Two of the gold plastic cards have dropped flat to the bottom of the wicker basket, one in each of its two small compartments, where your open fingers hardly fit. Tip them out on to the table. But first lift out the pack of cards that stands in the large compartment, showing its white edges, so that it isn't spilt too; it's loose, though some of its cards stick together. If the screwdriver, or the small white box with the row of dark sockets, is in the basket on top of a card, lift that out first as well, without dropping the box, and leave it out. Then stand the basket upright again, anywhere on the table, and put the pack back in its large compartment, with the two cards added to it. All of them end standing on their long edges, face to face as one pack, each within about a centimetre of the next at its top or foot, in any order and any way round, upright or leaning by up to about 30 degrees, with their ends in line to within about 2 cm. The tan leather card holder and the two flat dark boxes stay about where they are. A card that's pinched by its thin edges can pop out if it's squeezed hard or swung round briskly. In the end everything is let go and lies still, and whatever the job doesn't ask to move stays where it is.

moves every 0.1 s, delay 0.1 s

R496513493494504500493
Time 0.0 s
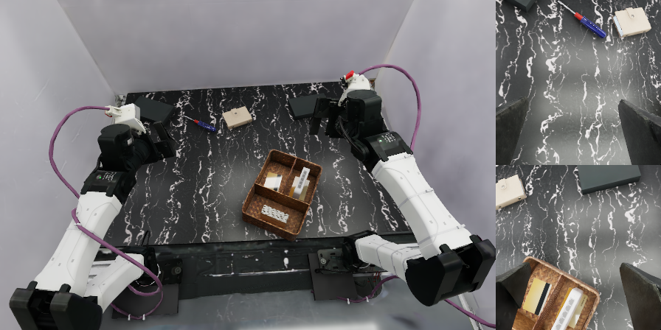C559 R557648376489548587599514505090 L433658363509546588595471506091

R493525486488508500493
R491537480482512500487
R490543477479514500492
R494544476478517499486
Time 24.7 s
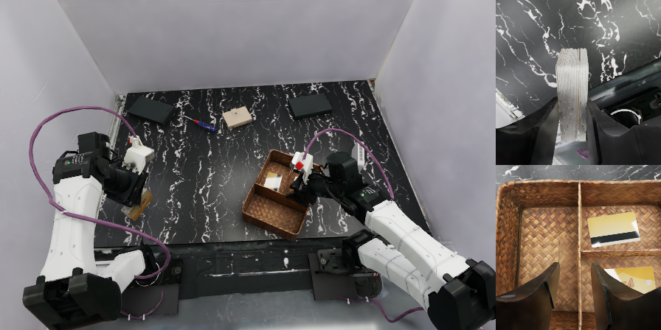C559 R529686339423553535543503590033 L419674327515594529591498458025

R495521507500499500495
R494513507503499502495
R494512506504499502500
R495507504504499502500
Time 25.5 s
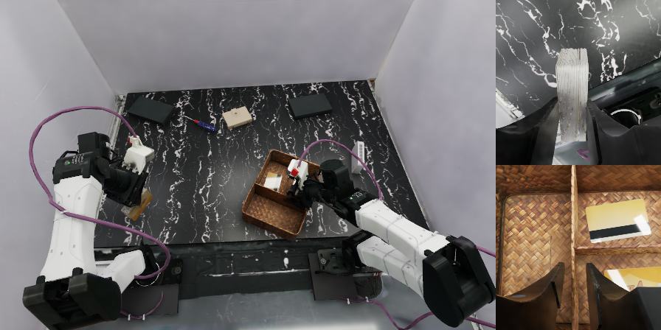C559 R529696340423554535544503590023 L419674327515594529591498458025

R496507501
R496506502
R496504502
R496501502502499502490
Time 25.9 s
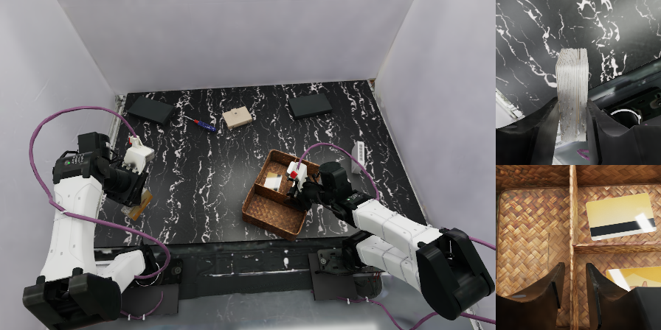C559 R529700340424555534544504590023 L419674327515594529591498458025

R496497502502499502490
R496496502502499502492
R496497501
R497497500
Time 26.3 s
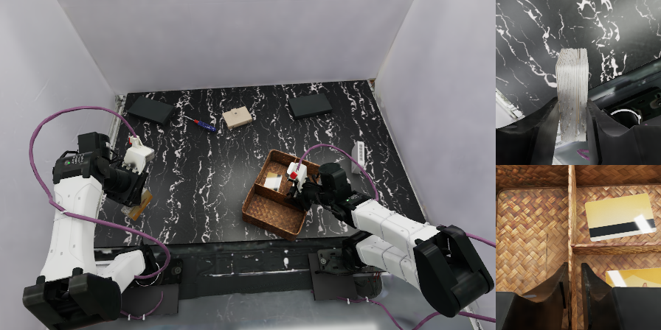C559 R529700341423553535544503590013 L419674327515594529591498458025

R497499499
R498499499500499500487
R498500499499499500487
R499500499499500500493
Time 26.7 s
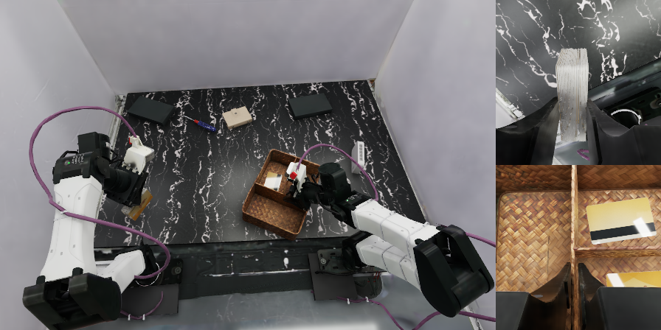C559 R528700341423553535543503590003 L419674328515594529591498458025

hold
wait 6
R494485504496502502498
R488470508493504503498
R480456513490506505498
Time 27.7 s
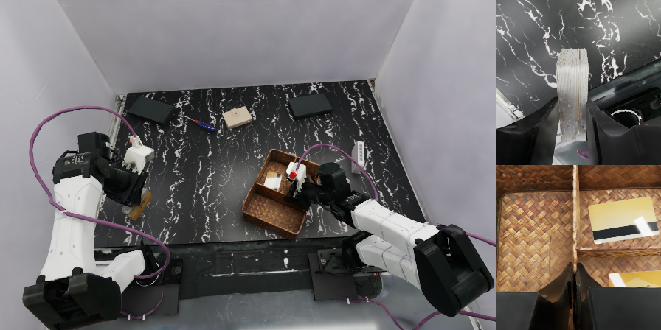C559 R528699340423554535544505590003 L419674328515594529591498458025

R475446518489507508498
R467444526488510511498
R462443532487513514498
R458445535486515516498
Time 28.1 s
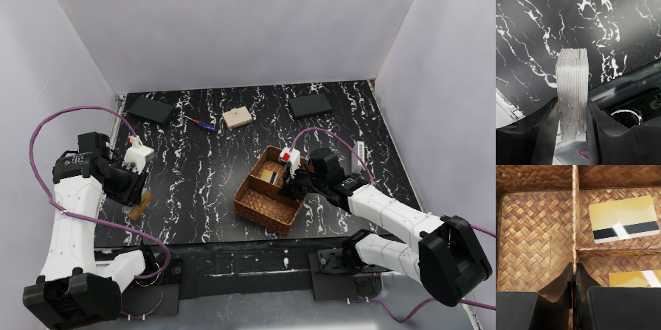C559 R520689344424557530550524583003 L419674328515594529591498458025

R456445535486516518498
R456443536487516520498
R456442537488517521498
R456442537489517523498
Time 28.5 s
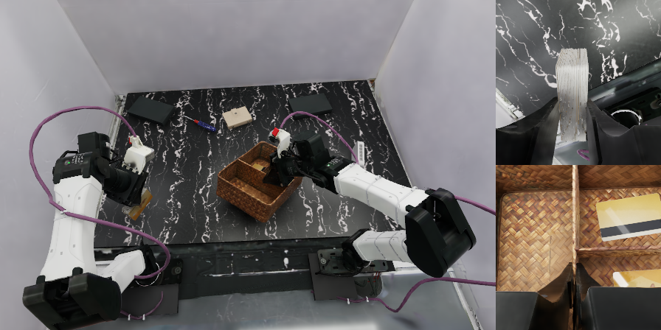C559 R509682351423557529559546567003 L419674328515594529591498458025

R455442538491517524498
R466448531497513521498
R465447532498513522498
R464445533498513524498
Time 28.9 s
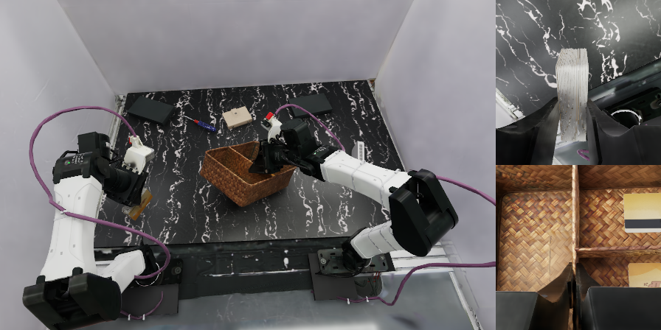C559 R500678357422554532562562548003 L419674328515594529591498458025

R458443537497515527498
R465445532502511523498
R466444532502512525498
R466444532501513526498
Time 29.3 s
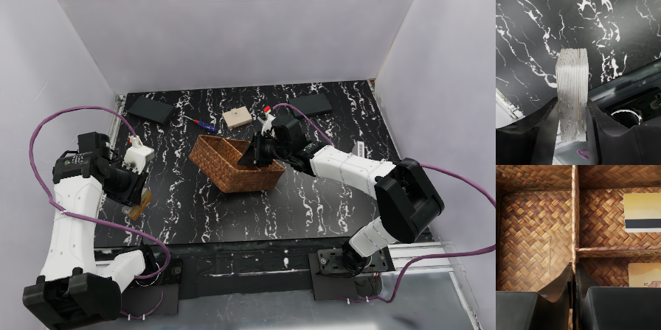C559 R493676362421549536560573532003 L419674328515594529591498458025

R461443536499515529498
R459443536499517531498
R460444535499517533498
R463446535499518534498
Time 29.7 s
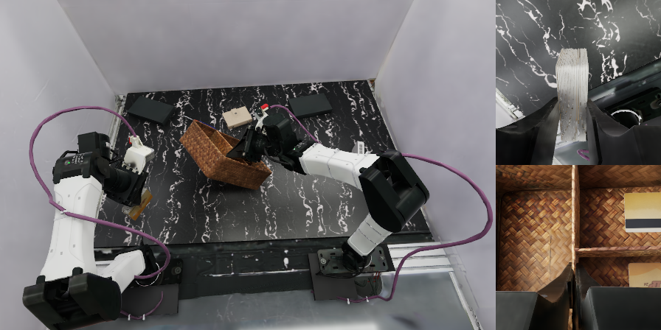C559 R483675368419541543551585515003 L419674328515594529591498458025

R464448535499518535498
R467450534499519535498
R469452533499519535498
R471455531500519536498
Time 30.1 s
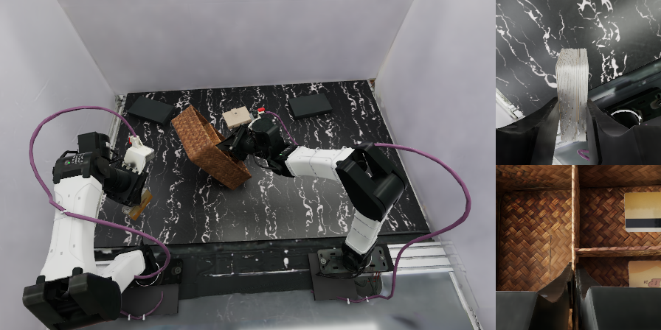C559 R473675373420529553534594500003 L419674328515594529591498458025

R474457531501519536498
R477457530501519536498
R480456529501519536498
R483455528502520537498
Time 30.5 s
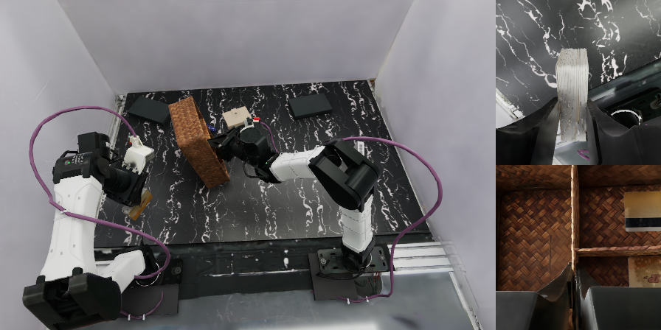C559 R464677378424516563512599490003 L419674328515594529591498458025

R485454527503520537498
R488453525504520538498
R491452523505520539498
R495456521505520540498
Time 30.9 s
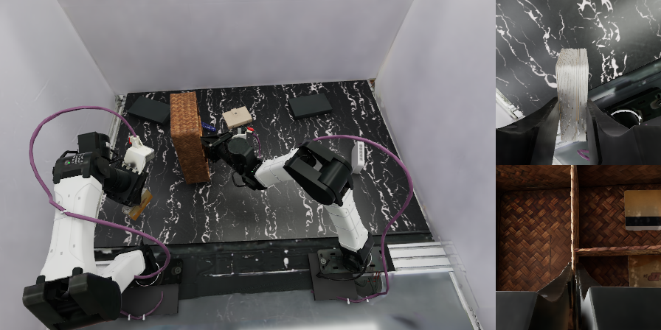C559 R456678383434503575488598486003 L419674328515594529591498458025

R498461520505520540498
R502469517506519540498
R506475514506519539498
R510475511506515532498
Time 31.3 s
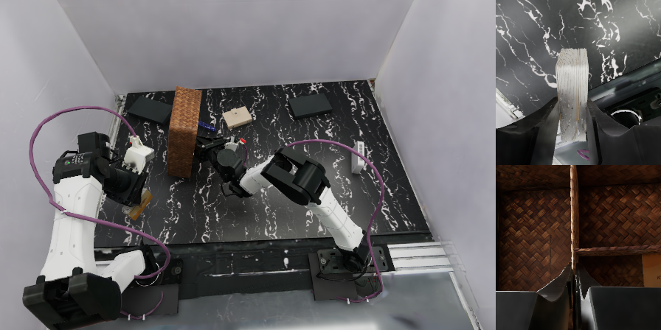C559 R451680386448486584462592491003 L419674328515594529591498458025

R514471508505511524498
R515469506504507516498
R507463507505505513498
R499458506505504512498
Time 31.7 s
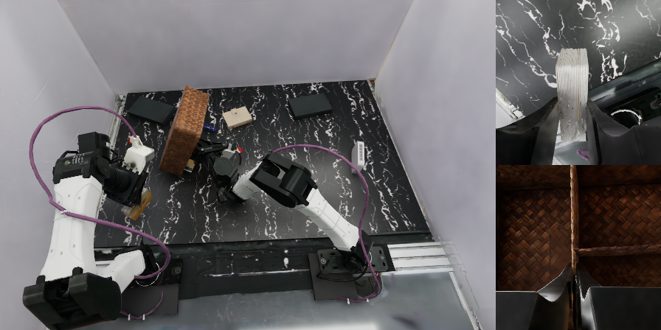C559 R451682387456481588451587494003 L419674328515594529591498458025

R492453505505503511498
R488448504506502511498
R492450502506501511498
R498452501507501512498
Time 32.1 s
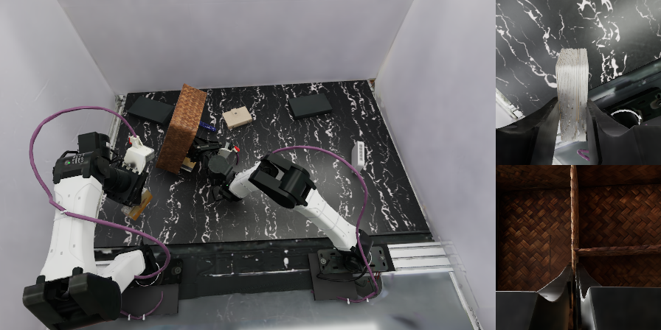C559 R447680388457482589452587494003 L419674328515594529591498458025

R504457501507502512498
R507458502507502512498
R507456502507502512498
R507455502507502512498
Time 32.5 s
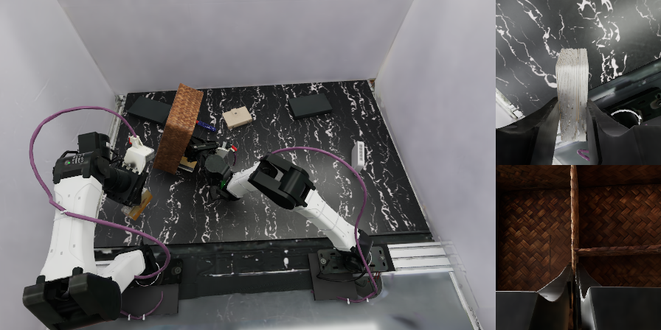C559 R446680388457483588453588493003 L419674328515594529591498458025

R507456501507502512498
R507460501507501511498
R507466500506501510498
R507472499505500508498
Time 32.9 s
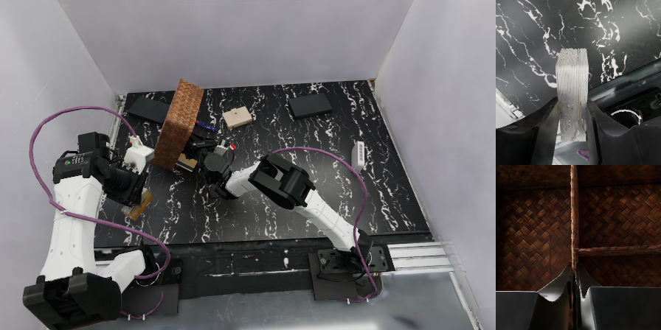C559 R446675389459479589448585496003 L419674328515594529591498458025

R506479500504500505498
R504484500502500503498
R502488499
R501492499
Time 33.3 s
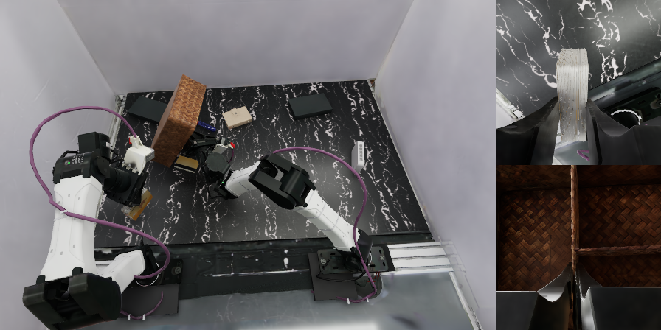C559 R447670388460473588443582499003 L419674328515594529591498458025

R500496500
R499503500
R499508501
R498510501
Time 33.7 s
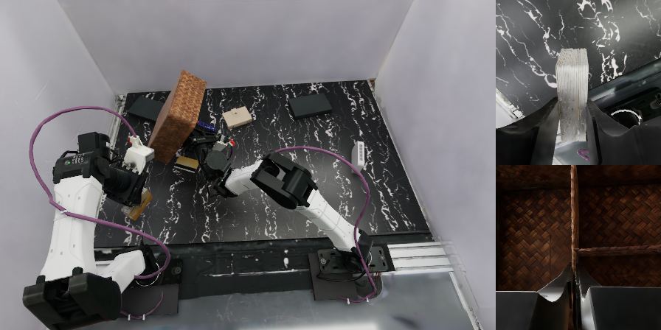C559 R447667388461472588442581500003 L419674328515594529591498458025

R499510501
R499510501
R498510501
R499509501
R499509501
R499509500
R499508500
R499507500
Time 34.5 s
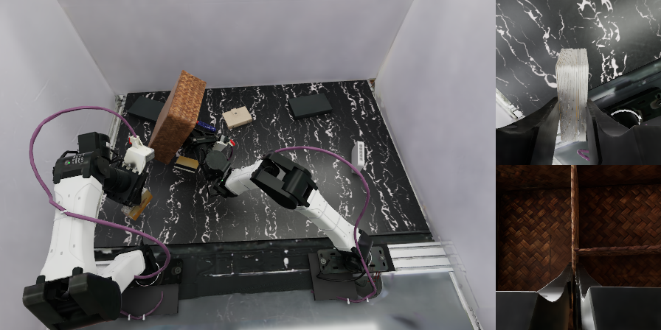C559 R447668388461472588442582500003 L419674328515594529591498458025

R499506500
R499505500
R500505500
R500504500
R500504500
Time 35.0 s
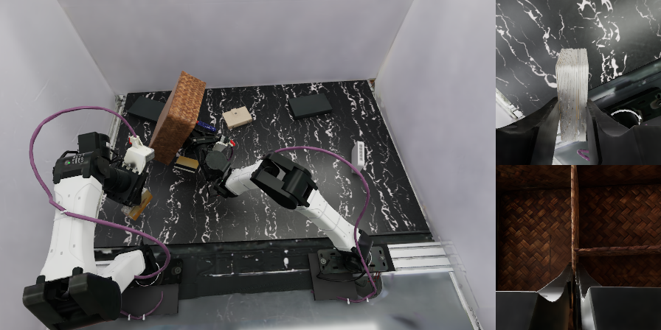C559 R447668388460473588443582499003 L419674328515594529591498458025

R500502500
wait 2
R500498501500500492498
R500494500500500484498
R500491500499500477498
R500479500500500474498
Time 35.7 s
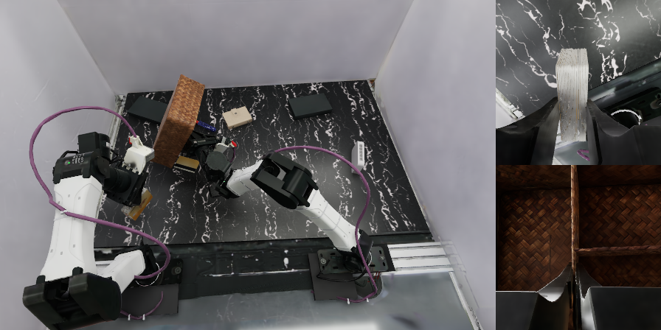C559 R447675388456482588455589496003 L419674328515594529591498458025

R505466498502499475498
R509463496503498476498
R516472494503496475498
R520483495503495474498
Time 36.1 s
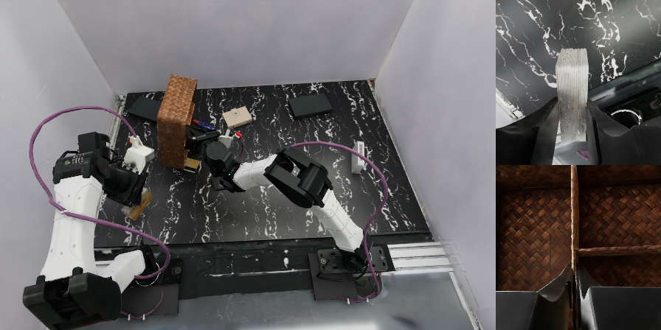C559 R450668388451492587477597496003 L419674328515594529591498458025

R525492494502493472498
R529494493502492472498
R532491490503490473498
R535484488505489474498
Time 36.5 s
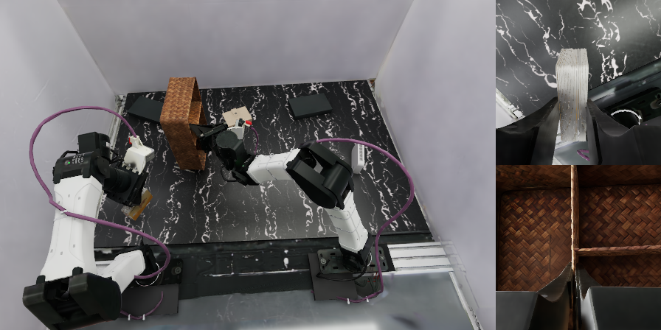C559 R459669387444508582504600494003 L419674328515594529591498458025

R537482487506488476498
R538483486507487476498
R540489485508486476498
R541495485508485475498
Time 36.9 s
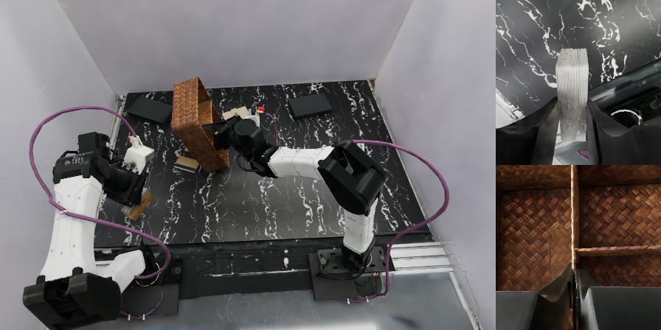C559 R471664384437518575526597499003 L419674328515594529591498458025

R543502484508484474498
R543505483509484474498
R543507482510484475498
R543509482510483475498
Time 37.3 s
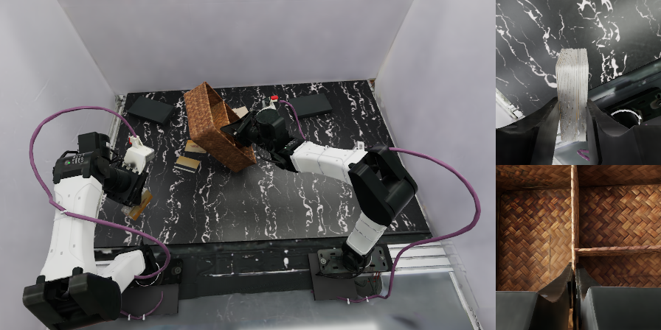C559 R486665382433529568546588509003 L419674328515594529591498458025

R529506485509487481498
R529508486509486481498
R531511486510486481498
R525510487508488484498
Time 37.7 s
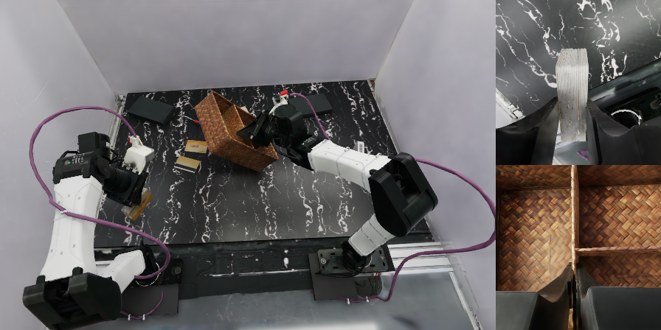C559 R496667379430536562558579520003 L419674328515594529591498458025

R531512488510488483498
R533514489512487482498
R525511489510489485498
R529515489511488483498
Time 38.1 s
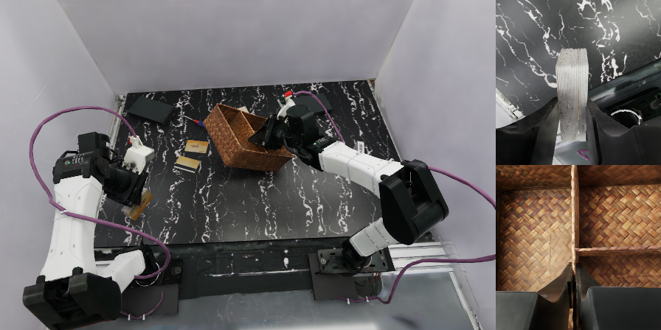C559 R506671377430542558566568531003 L419674328515594529591498458025

R530517488513487481498
R524515489511489485498
R527520489512489483498
R528522491513488482498
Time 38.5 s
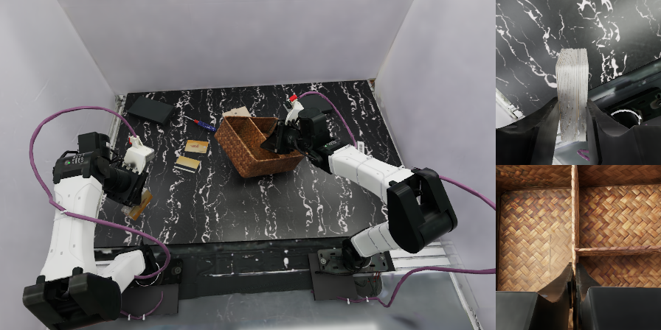C559 R514675375431546556571556542003 L419674328515594529591498458025

R530528490516487479498
R533532490517487477498
R528535492519488476498
R523536494520489476498
